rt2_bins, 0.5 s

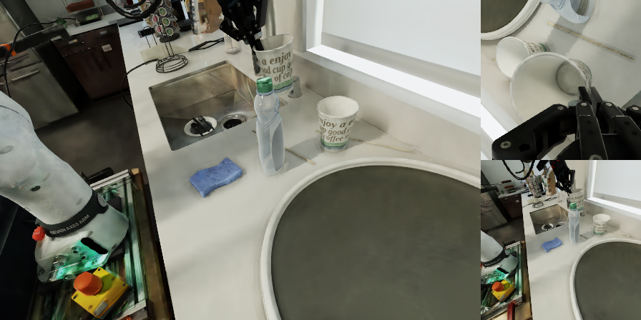R 525 29 233, 16 -39 -91, -54 74 -41, 6. Camera 283 -482 415, 20 71 -67, 89 -41 -18

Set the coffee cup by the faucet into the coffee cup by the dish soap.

0 155 82 141 133 134 120 235
